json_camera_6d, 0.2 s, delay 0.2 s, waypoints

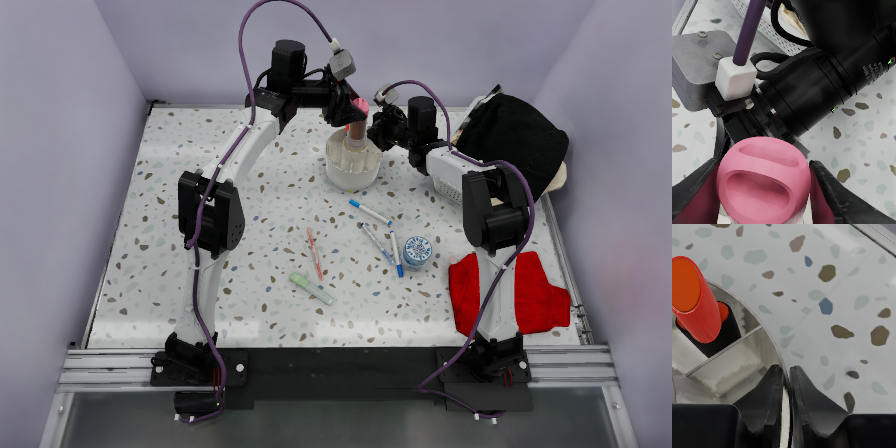R 88 -244 1097, -66 -44 61, 71 -61 34, 6. L 53 -261 926, 95 -8 30, 21 87 -44, 41. Camera 945, 3 -47 -88
{"right": {"position": [0.088, -0.244, 1.097], "rotation": [-0.228, -0.658, -0.718, 0.714, -0.614, 0.336], "gripper": 0.006}, "left": {"position": [0.053, -0.261, 0.926], "rotation": [0.230, -0.486, -0.843, 0.214, 0.870, -0.443], "gripper": 0.041}}

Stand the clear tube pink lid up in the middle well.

{"right": {"position": [0.088, -0.244, 1.097], "rotation": [-0.224, -0.658, -0.719, 0.714, -0.613, 0.338], "gripper": 0.000}, "left": {"position": [0.051, -0.236, 0.987], "rotation": [0.226, -0.474, -0.851, 0.223, 0.876, -0.428], "gripper": 0.000}}
